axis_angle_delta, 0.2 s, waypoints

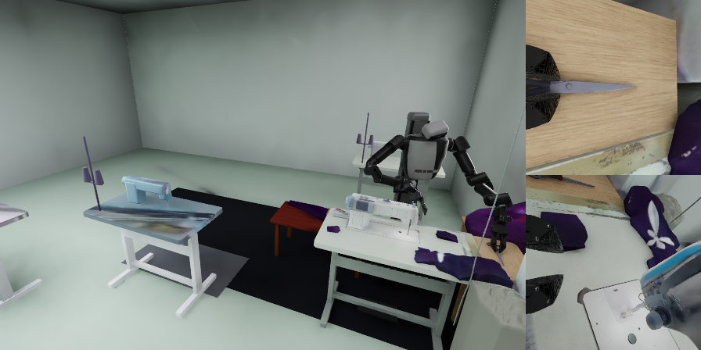R 366 -105 106, 75 11 -65, -38 -74 -56, 28. L 636 260 2, 56 -22 -80, -37 -93 0, 17. Camera 2268 -1111 1077, -94 -7 -34, -8 100 0

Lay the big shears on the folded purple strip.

right position: 0.1 0.0 0.0; rotation: 0.35 0.91 0.23 0.5; gripper: 2.9
left position: 0.0 0.1 -0.1; rotation: 0.29 0.82 0.50 0.6; gripper: 0.0
